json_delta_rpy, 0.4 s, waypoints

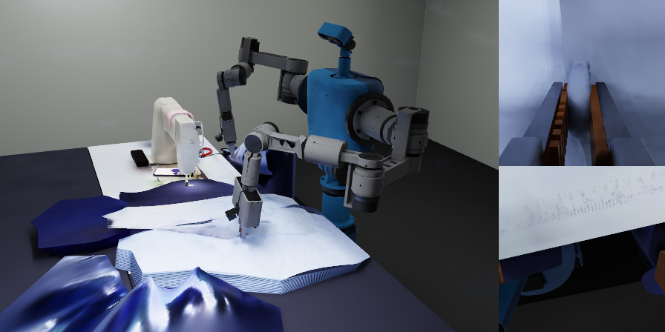R 279 -347 105, -13 0 -99, -24 -97 3, 68. L 451 265 72, 6 -18 -98, -7 -98 18, 8. Camera 944 1677 822, -32 -88 -34, -94 34 0

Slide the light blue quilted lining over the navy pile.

{"right": {"position": {"x": -0.1, "y": 0.1, "z": 0.2}}, "left": {"position": {"x": 31.3, "y": -99.3, "z": -2.4}, "rotation": {"roll": -4.8, "pitch": 0.0, "yaw": -0.8}, "grip": 0.00}}
